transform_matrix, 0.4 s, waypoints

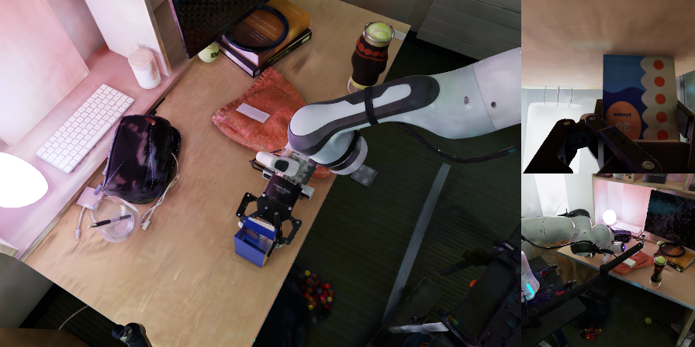R 560 220 53, -25 87 -42, -96 -28 -1, 73. Camera 413 351 804, 32 -32 -89, -69 -72 1
matrix: 0.123 -0.959 -0.254 0.560 -0.402 -0.282 0.871 0.220 -0.907 -0.005 -0.421 0.053; gripper: 0.073

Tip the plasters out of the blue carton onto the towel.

matrix: 0.125 -0.958 -0.259 0.559 -0.409 -0.288 0.866 0.215 -0.904 -0.002 -0.427 0.056
